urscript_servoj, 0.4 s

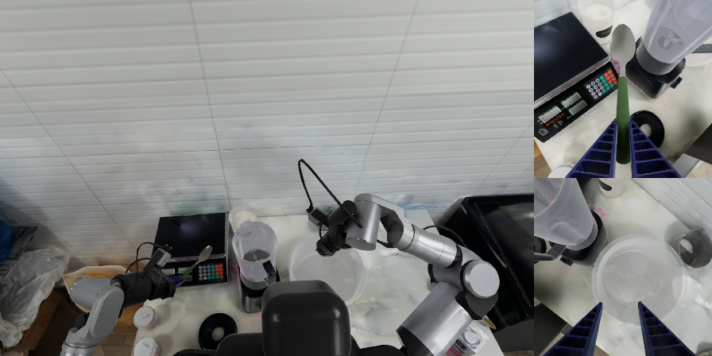R joints -102 -80 51 -117 -108 92 -61, 355 -159 410, 32 20 -92, 64 -77 6, 44. L joints 20 71 50 -125 -73 -79 -76, 310 322 323, 46 -47 -75, -59 -79 14, 16. Camera -66 39 1222, 67 -3 -74, -6 -100 -2
servoj([-1.7812, -1.3898, 0.8824, -2.0396, -1.8771, 1.6100, -1.0695]) # right
rq_move(146) # right
servoj([0.3566, 1.2446, 0.8798, -2.1838, -1.2665, -1.3853, -1.3255]) # left
rq_move(216) # left

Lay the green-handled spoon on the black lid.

rq_move(145) # right
servoj([0.6845, 0.8282, 0.7392, -2.3577, -1.4332, -1.1677, -0.9121]) # left
rq_move(255) # left
